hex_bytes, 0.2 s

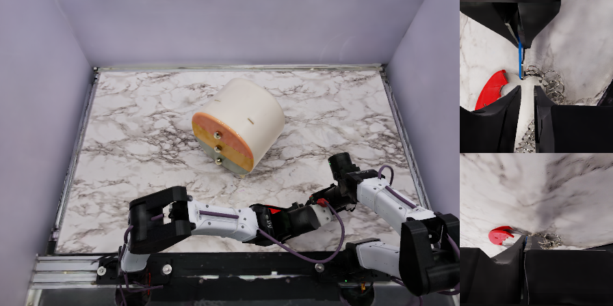R 222 932 323, -33 94 6, 39 19 -90, 4. L 170 922 292, 51 75 42, 39 24 -89, 17. Camera 965, 0 87 49, 100 0 0

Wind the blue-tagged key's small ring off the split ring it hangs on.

8108297F87FC7FC7F9FFF7F880E7FF78B80E87DCE3
